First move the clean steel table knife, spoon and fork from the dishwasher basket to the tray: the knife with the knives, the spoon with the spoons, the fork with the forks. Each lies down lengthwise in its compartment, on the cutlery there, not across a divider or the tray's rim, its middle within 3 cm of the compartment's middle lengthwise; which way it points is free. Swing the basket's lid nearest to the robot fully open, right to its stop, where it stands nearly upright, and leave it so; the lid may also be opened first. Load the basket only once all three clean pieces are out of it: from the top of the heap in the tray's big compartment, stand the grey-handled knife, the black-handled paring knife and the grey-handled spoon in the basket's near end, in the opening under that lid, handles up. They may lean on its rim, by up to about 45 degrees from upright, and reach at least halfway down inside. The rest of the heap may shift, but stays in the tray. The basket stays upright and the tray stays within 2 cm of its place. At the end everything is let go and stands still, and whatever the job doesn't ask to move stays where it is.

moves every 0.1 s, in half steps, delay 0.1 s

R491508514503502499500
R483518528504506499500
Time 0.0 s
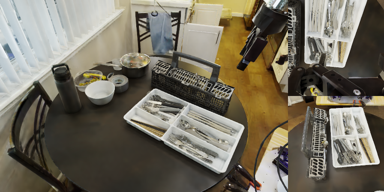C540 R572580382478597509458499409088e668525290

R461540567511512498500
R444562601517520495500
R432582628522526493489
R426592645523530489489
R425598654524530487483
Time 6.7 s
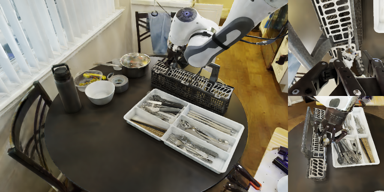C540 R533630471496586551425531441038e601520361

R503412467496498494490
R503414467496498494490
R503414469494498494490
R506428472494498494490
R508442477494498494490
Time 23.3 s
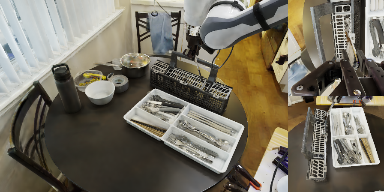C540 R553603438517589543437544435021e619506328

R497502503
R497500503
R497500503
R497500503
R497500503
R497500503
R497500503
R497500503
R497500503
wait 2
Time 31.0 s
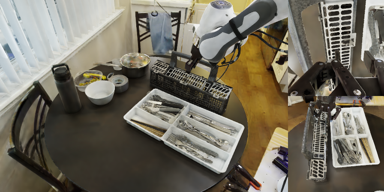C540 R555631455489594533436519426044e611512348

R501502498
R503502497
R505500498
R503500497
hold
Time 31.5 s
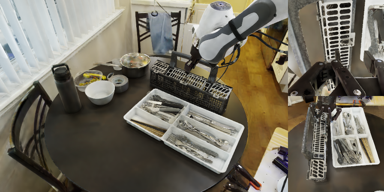C540 R555632455489594533436519425044e611512348

hold
hold
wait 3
R501504503
R501512504
R498530510
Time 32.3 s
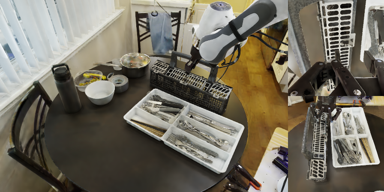C540 R555632455489594533437519425044e611512349

R496548518
R493564525
R491572531
R490566533
R490556535
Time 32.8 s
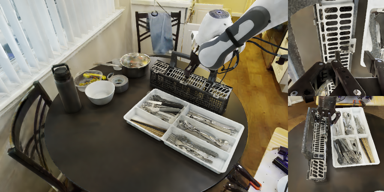C540 R555640456489594533438519424044e609514353

R491538531
R492526529
R494516523
R496508522
R498506518
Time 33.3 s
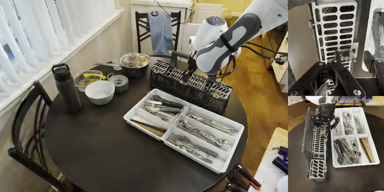C540 R554645458489594532438519424044e607517358

R498506518
R498506516500502500460
R498506516500502500460
R497506514500502500460
R497506509500502500468
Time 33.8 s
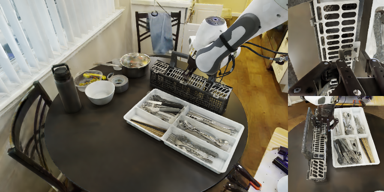C540 R554645459489594533437519424029e606517358

R497506503500502500474
R498504499500500500475
R499506497498500499475
R499504496
R499504496
R499504496
R499504496
R499500497
R499496497
R497482497
R496470499
R496452494
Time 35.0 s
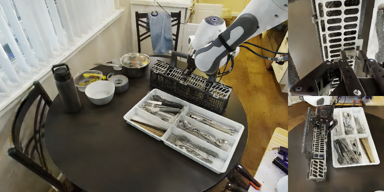C540 R554645460489594533437519425026e606518359

R495434492
R498416482
R501402475
R503394467
R505392462
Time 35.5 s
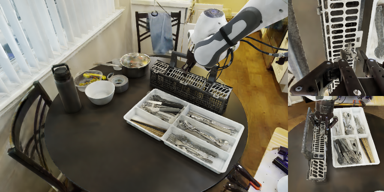C540 R553638461490594533437520425026e608516355

R507392458
R508394456
R508398454
R508400454
R508416456
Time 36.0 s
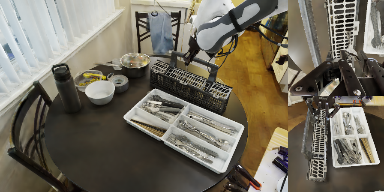C540 R553622458490594534435520426026e612511346

R506432460
R506454466
R507470470
R505480474497494501490
R505484474497494501490
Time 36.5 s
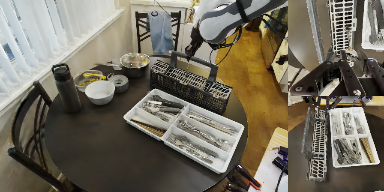C540 R553613456490594534435520427026e615509341

R504484476
R504482476
R506482479
R505486485
R505492491
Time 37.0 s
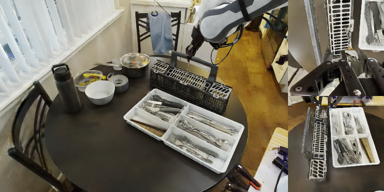C540 R553612453489594533437519425026e616508339

R505498498
R503504503
R501506504
R498504506
R496502505
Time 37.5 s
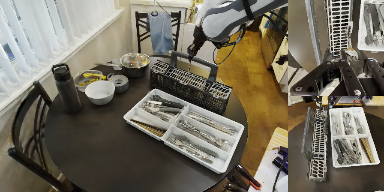C540 R554611452489594532437519425026e617508337

R496502505
R496502505
R496502505
R496502505
R496502505
R495502507
R495500507
R496498505
R496498505
hold
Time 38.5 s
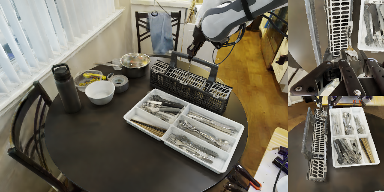C540 R554611453489594532437519425026e617508338

hold
hold
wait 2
R494502483494502494490
R484504467486502486490
R472514426470502466490
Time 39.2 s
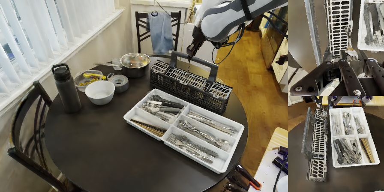C540 R553612452490595530438518424026e615508339

R461522392456504450490
R458538370447504436490
R460552364441504428490
R470570372439504422490
R475582380440504421490
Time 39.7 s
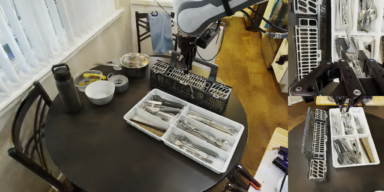C540 R545619423524597495444510418026e605514346

R481592389440504419490
R482598391441504417490
R481602395441504417490
R478606396440504419490
R477616404451504431490
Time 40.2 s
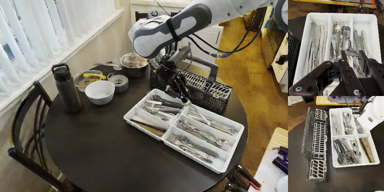C540 R543637398565565460447501415026e582535363

R477624411461506443490
R482626432478506460490
R486622450490504475490
R490598475499504485490
R492578493504504489490
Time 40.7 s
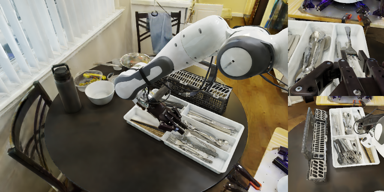C540 R541664383577539450447495415026e566564370

R490554503509504493490
R491542507510504495490
R493526508510502495490
R493514508510502495490
R495506507508502495490
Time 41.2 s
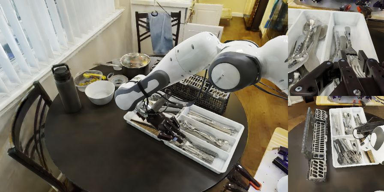C540 R540673382577538448446495416026e564573371

R495500507508502495490
R498498506508500495514
R499496504509500493511
R501494504509500493511
R501494503509500493505
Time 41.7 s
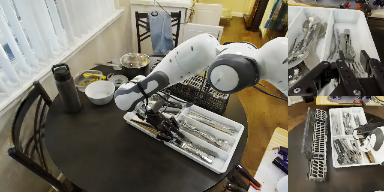C540 R539674383576539448446495416037e564574371

R503494503508500495500
R503494503506500496500
R503494503
R504494501
R502492501
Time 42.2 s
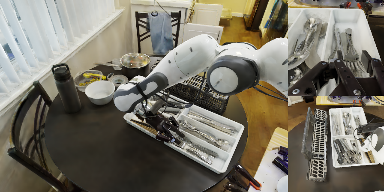C540 R539674383577539450446500416037e563574371

R503492499
R503492499
R503494499
R501494498
R501496498
hold
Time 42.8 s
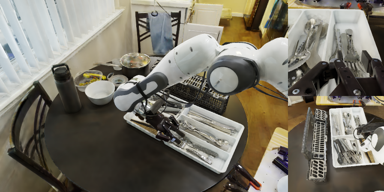C540 R539673384577539450446500416037e563574371

hold
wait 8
R500492500
R500484500
R503460503497494501493
R507440505497490503493
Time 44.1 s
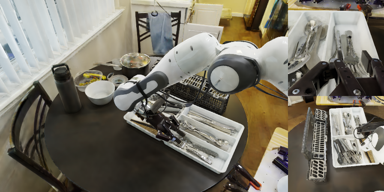C540 R539671383577539450446500416036e564571370

R528422523490468509494
R550412539486448514500
R581426570482426519487
R599446589479414522487
R614476603476406525473
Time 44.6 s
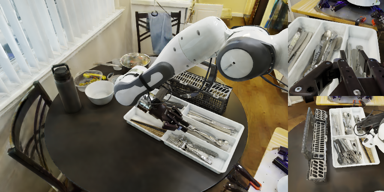C540 R546659390584541465466491407023e566559368

R620494610474404525482
R623508613473404526484
R620514614473404526493
R613516611477416523500
R604514606480428520500
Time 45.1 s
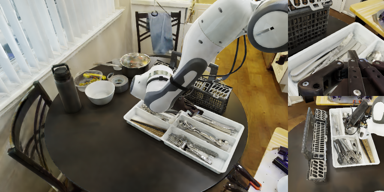C540 R567659412586551506521477405000e577538364

R577510586484450515500
R552508568490466511500
R520504545494478506500
R495502530496482505500
R482504521497484503500
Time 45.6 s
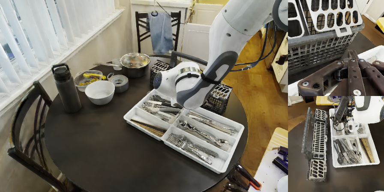C540 R583661423580557520541472413000e588529363

R478504520499486504500
R480504520499486504500
R480502520499486504500
R484502515499488502500
R488500510499494502500
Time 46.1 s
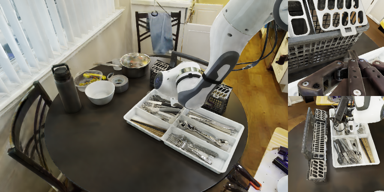C540 R581661425578558523545472415000e588529363

R492500504
R495500502
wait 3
R502500505
R504500506
R510498512
R517496519
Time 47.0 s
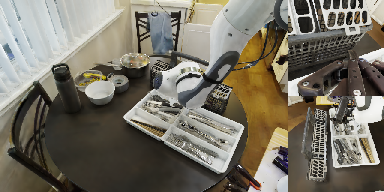C540 R580661426577559524547472416000e588528363

R522494523
R521492525
R518488519
R512486513
R508482507
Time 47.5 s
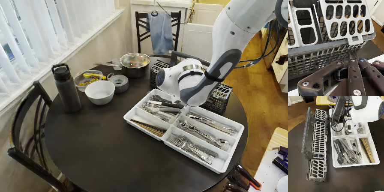C540 R583659429577559524547472416000e590528363

R507480505
R508478503
R509476499
R512474496
R513470494
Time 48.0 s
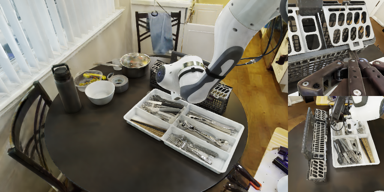C540 R582656431576560525548473417000e591526362

R514464492
R514458492
R518448492498506495500
R519440490498506495500
R524430494497506497500
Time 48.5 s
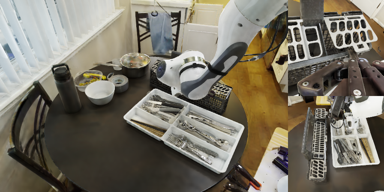C540 R582650432576559527550474417000e593523359

R527426497496508499500
R535426504496508499500
R543430511496508499500
R549442518496508499500
R553452524496508499500
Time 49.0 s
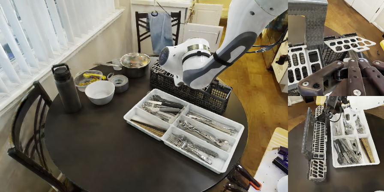C540 R585638436576559527550474417000e598519355

R549468522496508499500
R544478520496506499500
R529488513
R519494507
R509498503
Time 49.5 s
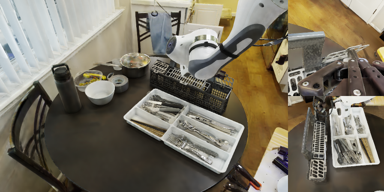C540 R592632441577559525547473416000e601517354

R506500502
R506500502
R506500502
R506500502
R506500502
R504500501
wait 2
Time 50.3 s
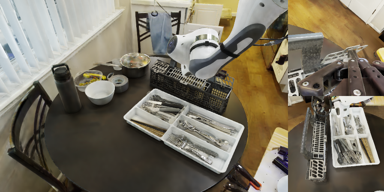C540 R593632441577559524547472416000e601517354

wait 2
R495500496
R494500494
R479500482499502502500
R466500471501504504500
R434506453503512522514
R406508438505522540500
R377518434509534563500
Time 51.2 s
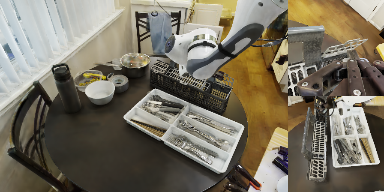C540 R588633438575563522547474416007e601516353

R362526439512542577493
R360538453514548584504
R362552463513550588500
R370570472511552587521
R378582479511552587512
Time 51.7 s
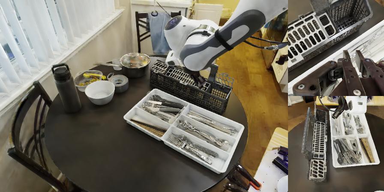C540 R561639431540591514533500406017e604514349

R385596488509552586509
R389608494507552586500
R404624501504544570500
R416636510503538556500
R437622509500528536500
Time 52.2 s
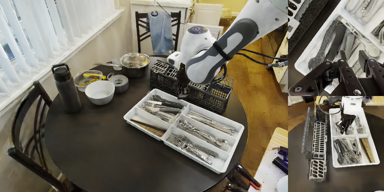C540 R540655432491598517503517401028e603517355

R450604507496520522500
R466566505494514511500
R473534503495510507500
R478514501496508505500
R482508496496508505500
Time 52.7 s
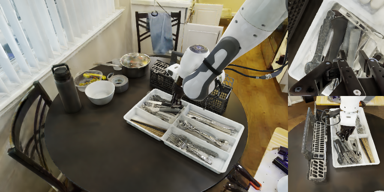C540 R534669434482597518494517402028e597525365

R486508493496508505500
R487510489496508505500
R491510490497506503500
R496510494
R498506499
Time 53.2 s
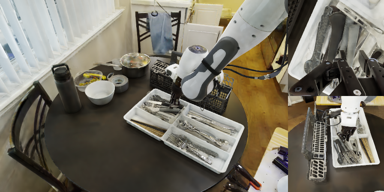C540 R532670433481597517491516402028e597526366

hold
hold
hold
hold
hold
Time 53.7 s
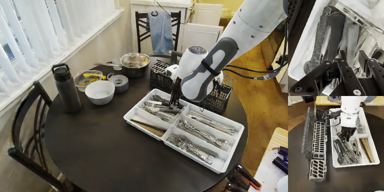C540 R532670434481597517491516402028e596527367

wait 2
R503504499
R504508499
R505518498
R507528498
R507534498
R506536500
R505534504
R504528506
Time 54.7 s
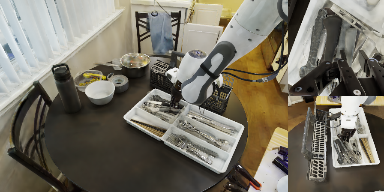C540 R533675432481597516490515402028e595529369

R504520508
R504514508
R504510508
R504506506
R504506506
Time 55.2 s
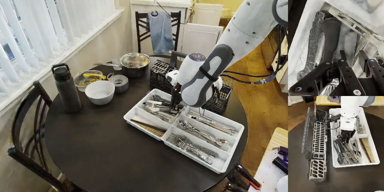C540 R533678433480597516490515402028e594530370

R504506506
R504506506
R504506506
R503506503
R503506503
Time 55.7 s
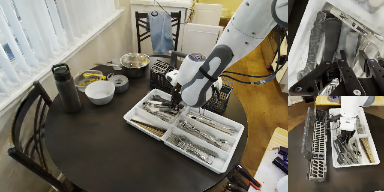C540 R533678433481597517490515402028e594530370

R502506501
R502506501
R502504501
R502504501
R502504501
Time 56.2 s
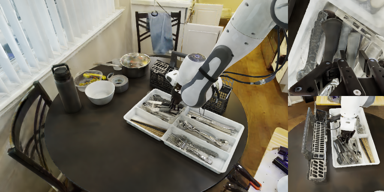C540 R533678433481597518491516402028e593530370

R503504499
R503504499
R503504499
R503504499
R503504499
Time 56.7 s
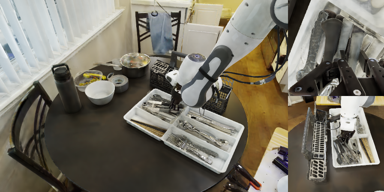C540 R533678433481597518491516402028e593531370

R503504499497502501473
R501504498497502501473
R501504498497502501475
R501506492498500499483
R501506492498500499483
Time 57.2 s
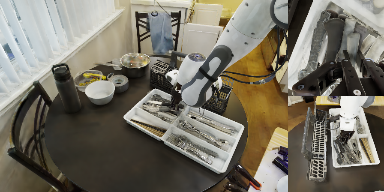C540 R533678434481596518491516402018e594531370

R501506492498500499483
R501504492
R501504492
R501504492
R501504492
R501500492497500497490
R501494492496500494490
R503482492495500485490
R503470492496500477490
R510458491494502475490
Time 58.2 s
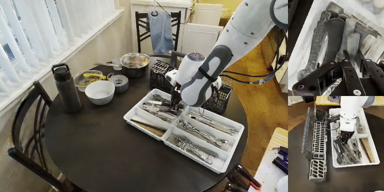C540 R533678434485597517492516402017e593530369

R519448490496502475490
R536442490498502482490
R551440489498502487490
R560432488498502493490
R566426482
